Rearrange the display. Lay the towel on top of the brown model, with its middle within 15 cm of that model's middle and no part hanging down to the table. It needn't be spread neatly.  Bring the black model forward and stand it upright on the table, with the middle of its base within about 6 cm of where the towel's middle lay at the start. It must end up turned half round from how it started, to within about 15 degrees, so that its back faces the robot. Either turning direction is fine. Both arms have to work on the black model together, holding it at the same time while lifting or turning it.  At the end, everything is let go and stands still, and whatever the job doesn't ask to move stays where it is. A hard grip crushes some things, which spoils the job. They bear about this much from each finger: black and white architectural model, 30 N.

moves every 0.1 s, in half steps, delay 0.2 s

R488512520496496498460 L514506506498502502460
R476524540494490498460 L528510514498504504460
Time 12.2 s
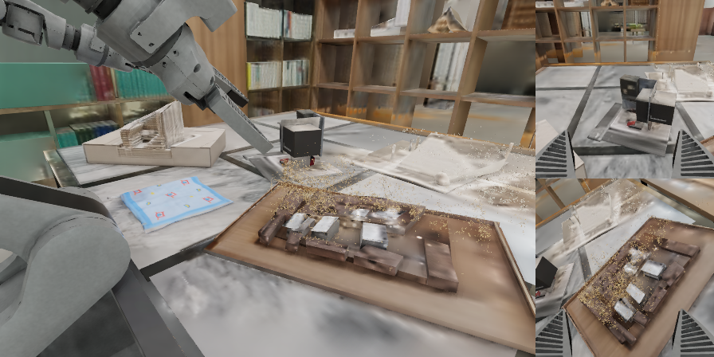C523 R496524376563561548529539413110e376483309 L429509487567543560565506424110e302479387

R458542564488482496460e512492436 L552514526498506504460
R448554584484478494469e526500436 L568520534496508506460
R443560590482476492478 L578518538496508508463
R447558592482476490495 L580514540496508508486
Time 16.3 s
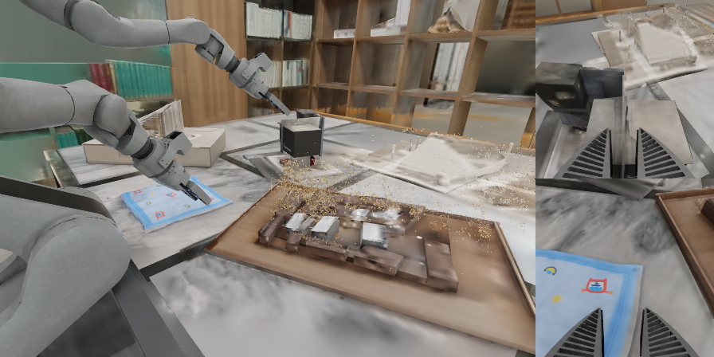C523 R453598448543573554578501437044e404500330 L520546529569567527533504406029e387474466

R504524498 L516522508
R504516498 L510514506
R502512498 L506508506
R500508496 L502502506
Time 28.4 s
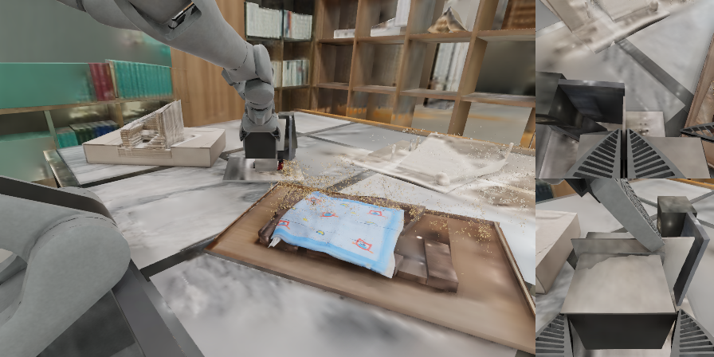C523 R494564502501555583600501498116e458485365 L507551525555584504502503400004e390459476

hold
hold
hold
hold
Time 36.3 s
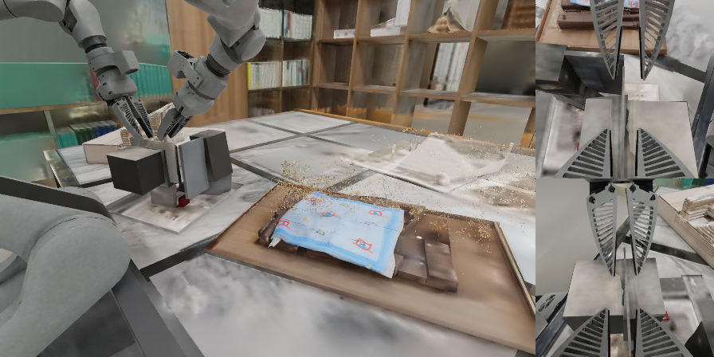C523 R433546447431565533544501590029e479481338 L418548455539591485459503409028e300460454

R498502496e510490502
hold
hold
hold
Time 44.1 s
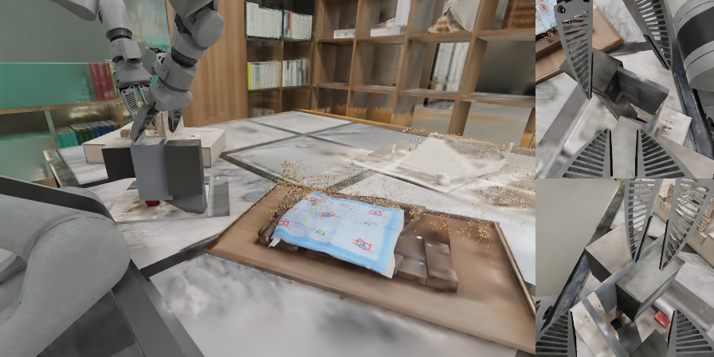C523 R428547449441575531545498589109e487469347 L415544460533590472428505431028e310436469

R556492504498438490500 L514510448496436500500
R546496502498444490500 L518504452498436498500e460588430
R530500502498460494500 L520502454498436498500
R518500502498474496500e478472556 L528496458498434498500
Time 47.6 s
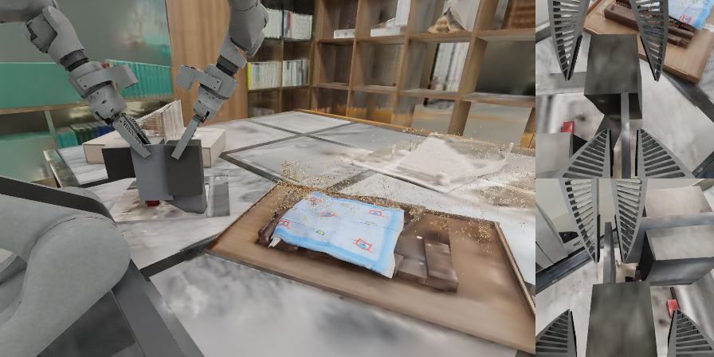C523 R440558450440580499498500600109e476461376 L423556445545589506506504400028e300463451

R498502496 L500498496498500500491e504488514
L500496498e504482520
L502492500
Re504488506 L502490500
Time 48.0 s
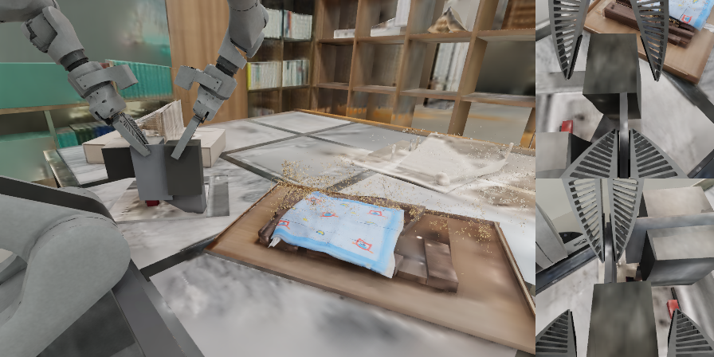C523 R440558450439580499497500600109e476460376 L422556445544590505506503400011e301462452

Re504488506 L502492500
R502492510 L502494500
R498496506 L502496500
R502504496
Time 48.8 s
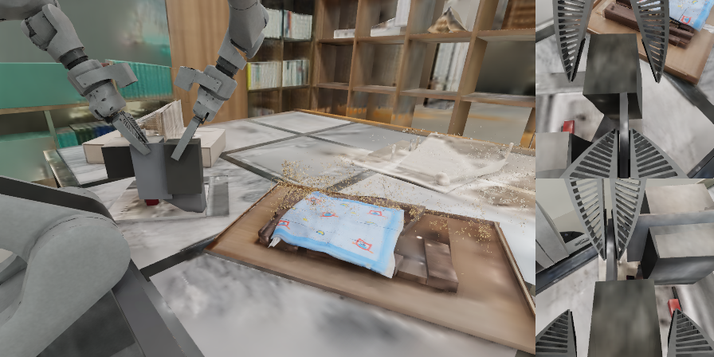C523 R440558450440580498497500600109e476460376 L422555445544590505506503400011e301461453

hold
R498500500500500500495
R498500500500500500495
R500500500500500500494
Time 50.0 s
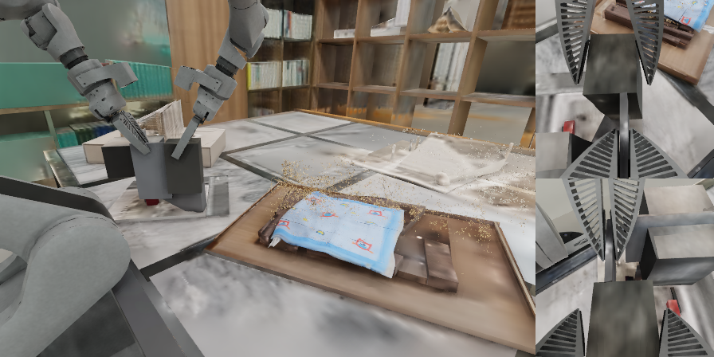C523 R440558450440580499497500600087e476459376 L422555445544589505506503400011e301461453

R500500500500500500494
R500500500500500500495
R500500500500500500495
R500500500500500500507
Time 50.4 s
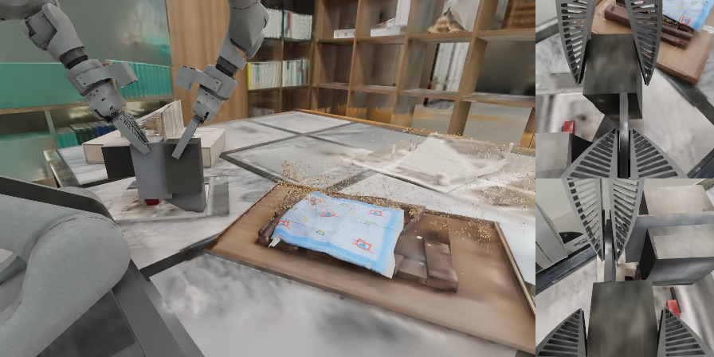C523 R440558450440580499497500600085e476459376 L422555445544589505506503400011e301461453

hold
hold
hold
R500496498 L498496500
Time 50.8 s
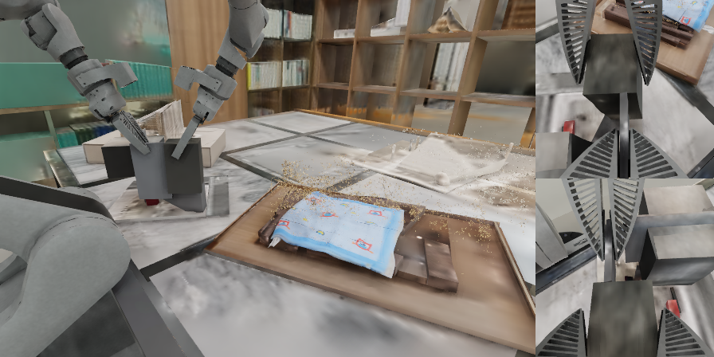C523 R440558450440580499497500600084e477459376 L422554445544589505506503400011e301461453

R498492498 L498492500
R496490496500506500500 L494490502500506500500
R494488494500510500500 L490488502500510500500e498456526
R492486494500512500500 L488490502502512500500e498446530
R490490492500514500500 L486492502502514500500
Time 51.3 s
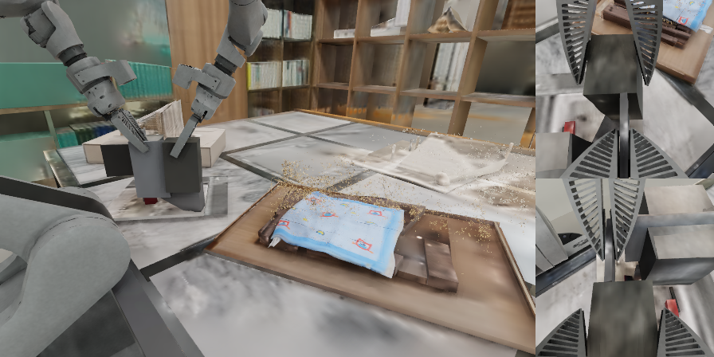C523 R439557450440580501501499600084e481456373 L421553445544589504503502400011e300457455

R488492490500516502500 L484496502500518500500
R488494490500518502500e534466474 L482498502500518500500
R484496490498520500500e532466474 L478500504500520500500
R484494492500520498500 L478500506500520500500
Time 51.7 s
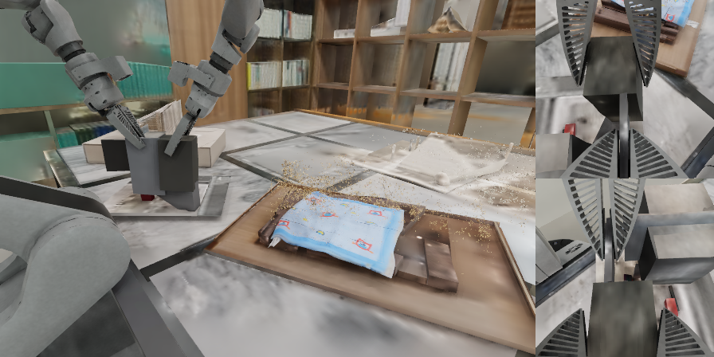C523 R436555448440579509513499599084e489450367 L418551445545589498490503401011e299445459

R482494490500522500500 L474504506500520502500
R480496488500522502500 L474504504500522502500
R480496490498522502500 L474504508500522500500
R478498490498522500500 L474506508500522500500e492482494
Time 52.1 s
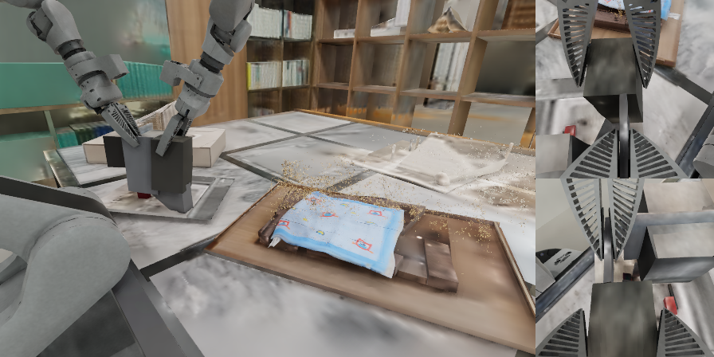C523 R433555447442579517526499596083e493447363 L415550446544589492477503403011e298438460

R478500490500524500500 L472506510500524502500e494486496
R478498492500526500507 L472504512500524502500
R480500492498526500500 L474504518500526500500
R478500494498526498500 L474506520502526500500
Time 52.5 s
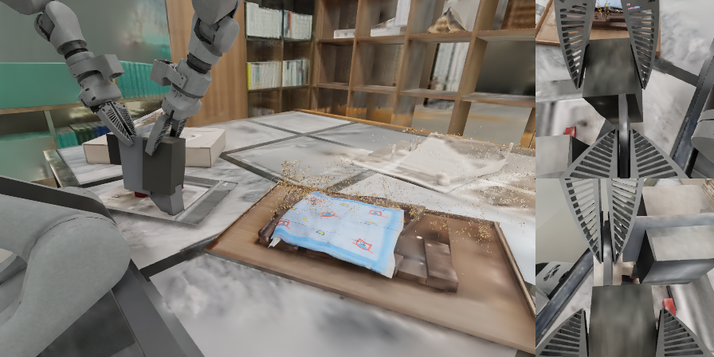C523 R427554445445579528544499590081e496445357 L410550448542589483459503409011e298433461

R476502494500528498500 L472506522502526502500
R474502494500528500507e500528474 L472506520500526502500
R476502494498526500500e496534478 L476506522500526502500e508506506
R476506494498526500507 L478506522500526502500e508510506
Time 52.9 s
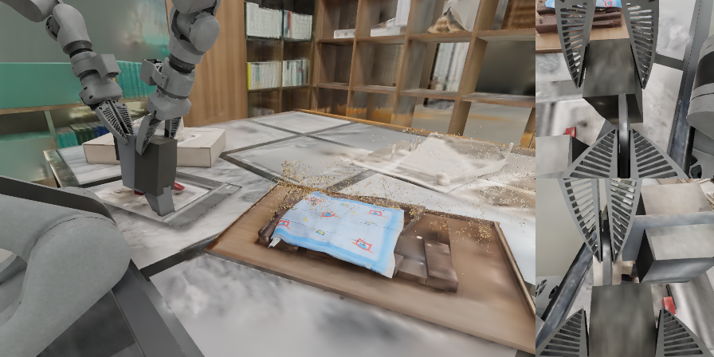C523 R423554445451579537559499581079e497447354 L406550451539589477445503417011e299431462

R478506498500524500500 L486500524500526500500
R478504500500524500500 L486500524502526500500
R476504500498524500507 L486500522502524500500
R476504500498522500500 L486502520500524500500e516510512
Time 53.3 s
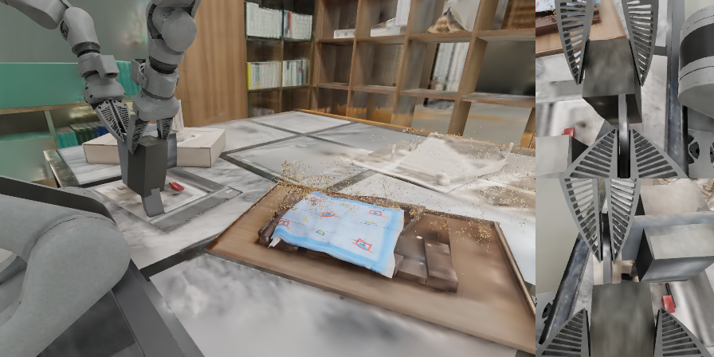C523 R418554446459579545573499569077e495453352 L402551454534589471430503428011e301432464

R476504500498522500500 L486502522500524500500e518514512
R480502506500522500500 L492498528502522500500
R482502506500522500500 L494498528502522500500
R478504504500520500500 L490500524500524500500
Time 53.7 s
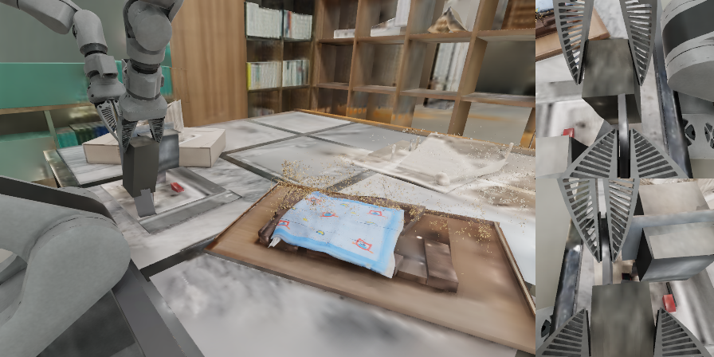C523 R413554447467579551584500554076e492460352 L400551458529589465419503442011e307432468

R478504506500520500500 L490500524500522502500e530504520
R480504506500520500500e470546498 L492498526502522502500e528508518
R488500510500516500500e474540498 L504494530504518498500
R488502506500512500500 L504494526502514498500
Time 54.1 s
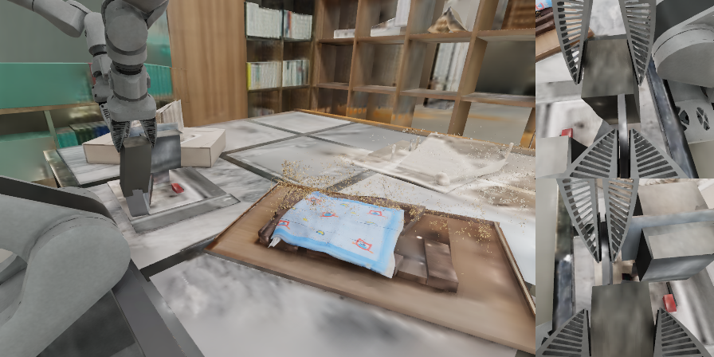C523 R410554448475579555591500542075e487467352 L397552461522589461411502454011e313431472

R488504502500510500507 L500496518500510500500
R490502504500510500500 L502494518502510500500e502522502
R492502504500512500500 L502496518502510500500e490540496
R494502506500512500500 L508496520502510498500
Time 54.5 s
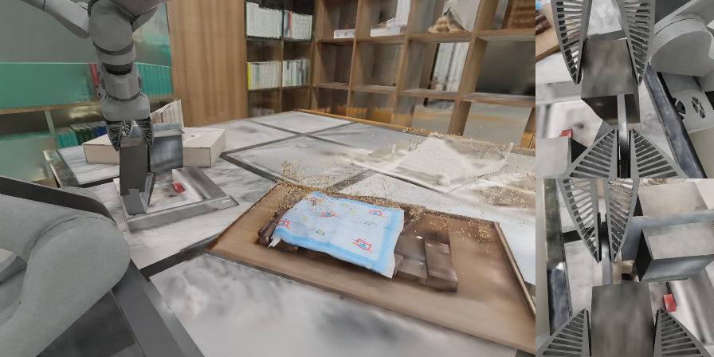C523 R407554449479579557594500535075e484472352 L396551463519589459408502462011e317432475

R494502510500512500500 L508494524502512498500
R492502510500514500500 L506496524502512498500
R490502510500514500500 L506496526502514498500e510530504
R490502510500514500500 L504498524502514498500e512530506
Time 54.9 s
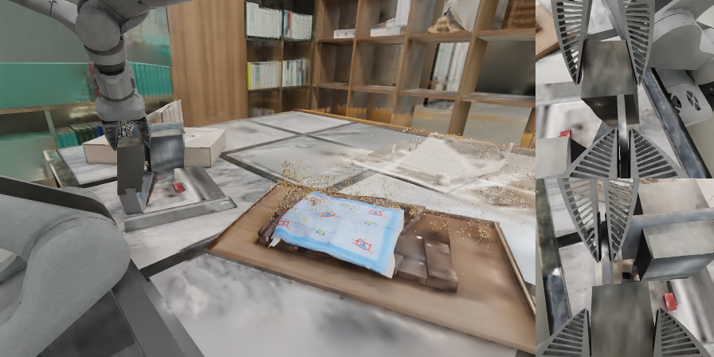C523 R406555451484580558596500527074e480475353 L396551465516589457405502470011e318437475

R492502508500512500500 L506498520502510498500
R494502506500508500500 L506498516502506500500
R496502502 L504500510
R496502498 L502500506
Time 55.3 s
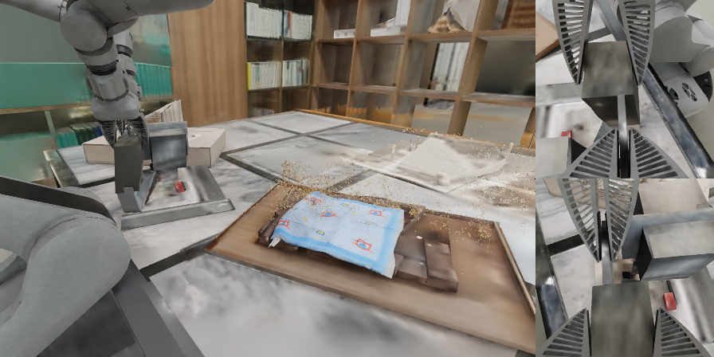C523 R405555452488579560598499521074e477477354 L396551468513589457403503476011e319441476

R496502496 Le504492504
R496502496
R498502498
hold
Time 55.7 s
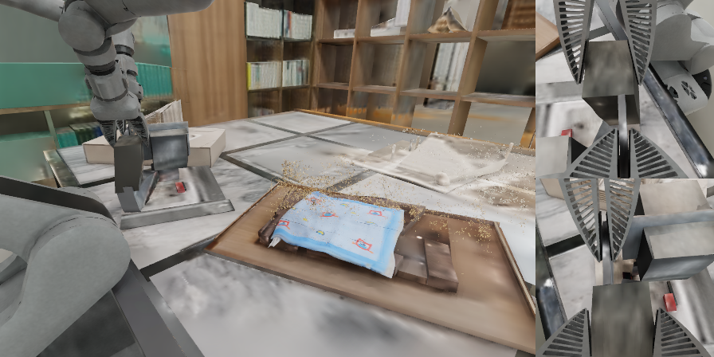C523 R405555453488579560598499520074e477478354 L396552468513589457403503476011e320441477

hold
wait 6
R498504496500500500536
R498506496500500500536
R500504498500500500522 L500508498
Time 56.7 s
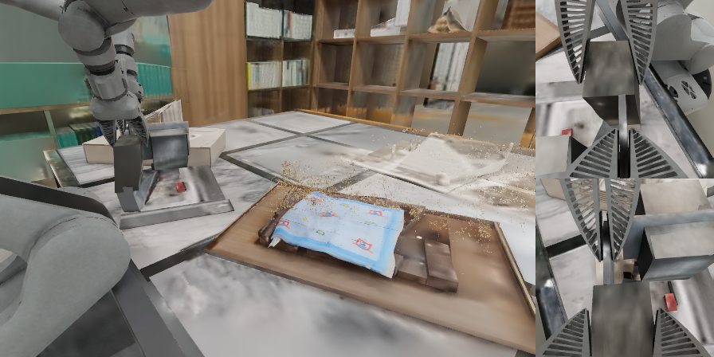C523 R404555452488580559598500520096e477478354 L396551468513589457403502476011e320441477

L500514498
R504486504 L500516500
R504474504 L500514500e508498506
R512454502 L500510500500502500525e510492506
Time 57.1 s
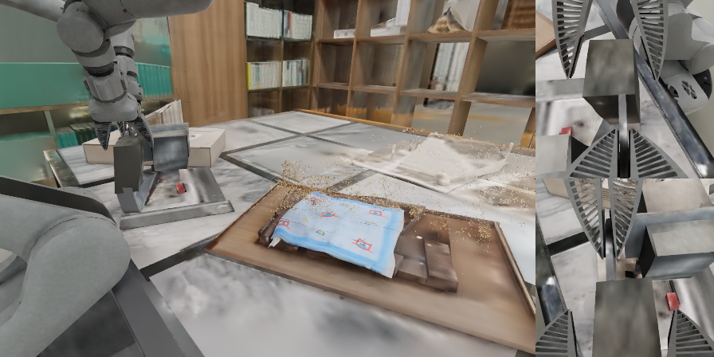C523 R404555451488580559598500520109e477478354 L396553468513589457403502475011e321441477

R518442500 L502500504502502498525
R532446490508500500500 L506496504502500498516
R542456480512500500500
R552466474512502500500 L498474496
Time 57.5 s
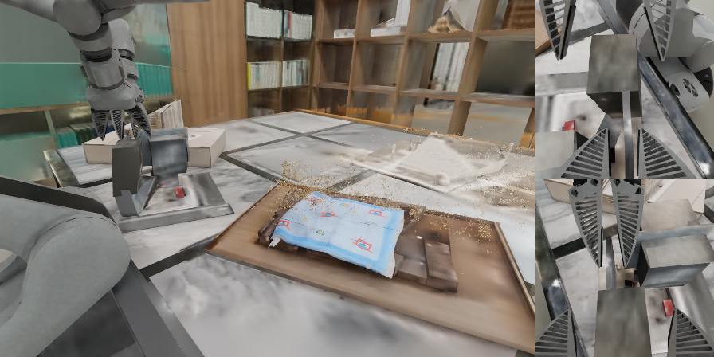C523 R406546449487579560598501521109e480475351 L396554469513590458403503476033e322439478

R554470472512504502500 L498448498498496500500
R554474468512504502500 L488450508498488500500
R554474466512502500500 L476466512498482502500
R552476470510502500500 L460486506496476506500
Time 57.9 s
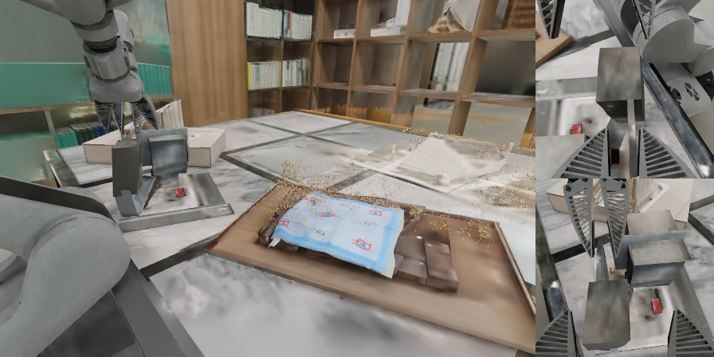C523 R415540441486574566598501520109e488471336 L399543472519589459405507471033e319433476

R552476472510502502500 L446502496492472508500e434526458
R542480480508502500500 L438502500490460508500e408550443
R532486488506504500500 L448490514490450504500
R516490500 L456494510492460502500
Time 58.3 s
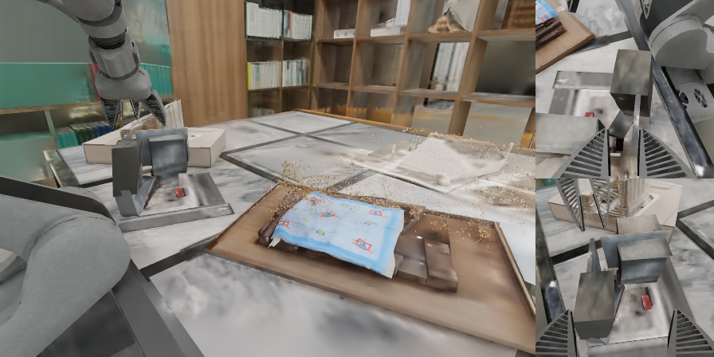C523 R422537436486570569598501519109e491467324 L395538477526589462411506454033e311431471

R508494504 L466500504494472502500
R504496504 L482502500498486502500e484482488
R502494504 L490506498e500476502
R502496504 L490508490
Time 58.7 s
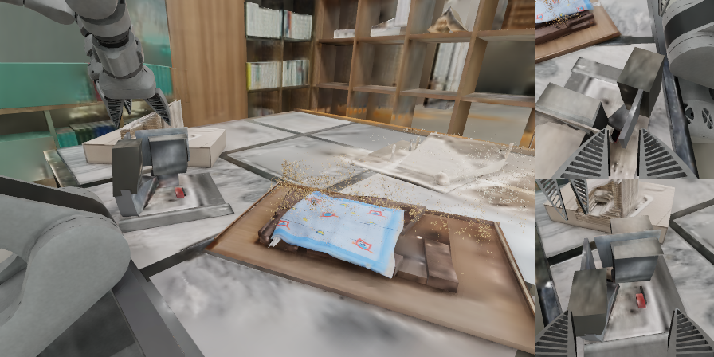C523 R424536435486569571598501518109e491466319 L391536480534588465423504436033e300435463

R502498504 L494504494
hold
hold
hold
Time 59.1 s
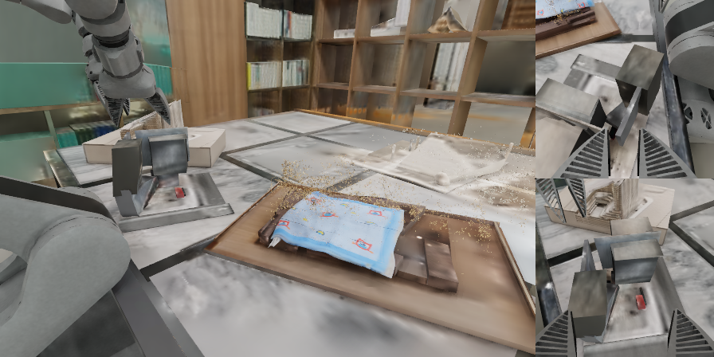C523 R424535435486569571598501518109e491466319 L390537479533588465423503436033e300433463

hold
hold
hold
hold
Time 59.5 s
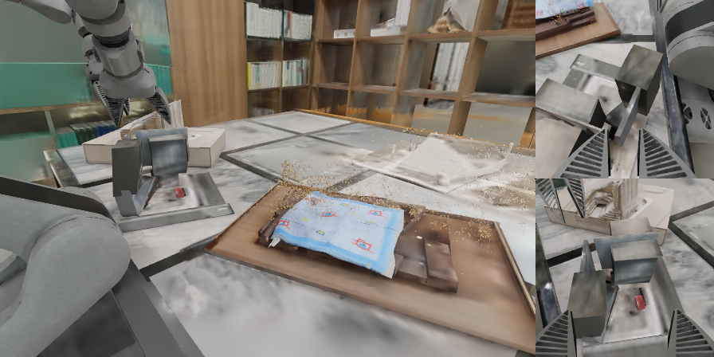C523 R424535435486569571598501518109e491466319 L390537479533588465423503436033e300433463

hold
hold
hold
hold
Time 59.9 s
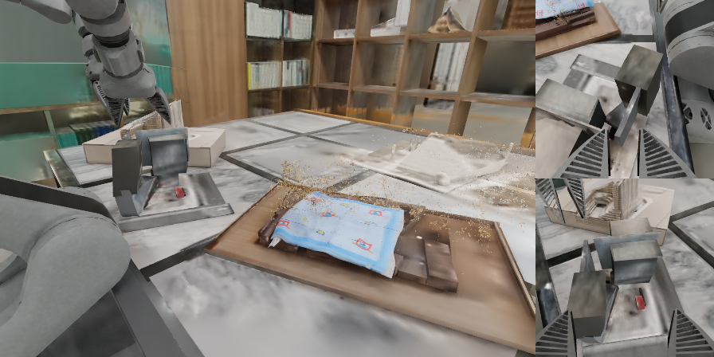C523 R424535436486569571598501518109e491466319 L390537479533588465423503436033e300433463

hold
hold
hold
hold
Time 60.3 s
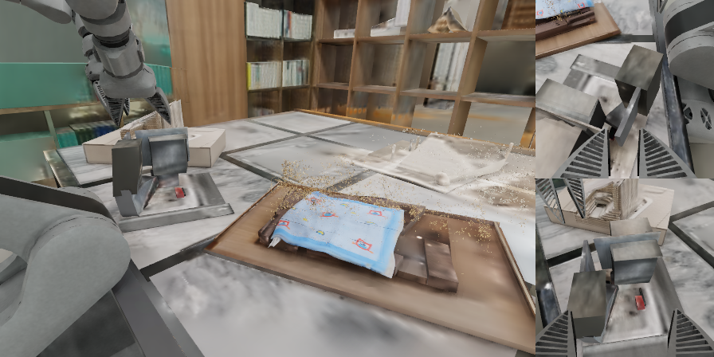C523 R424535436486569571598501518109e491466319 L390537479533588465423503436033e300433463

done
